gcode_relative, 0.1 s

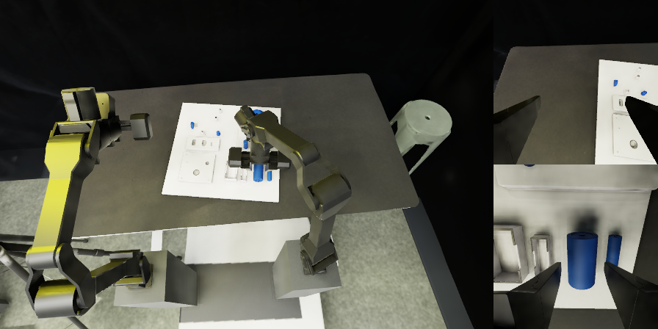R 294 -116 49, 0 0 -100, -13 -99 0, 43. L 352 246 265, 75 -1 -66, -2 -100 -1, 86. Camera -115 -49 865, 47 -3 -88, -8 -100 0

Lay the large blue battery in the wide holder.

T1 G91 G1 X0.1 Y-0.2 Z-1.3 A0.0 B0.0 C0.0 S43.7
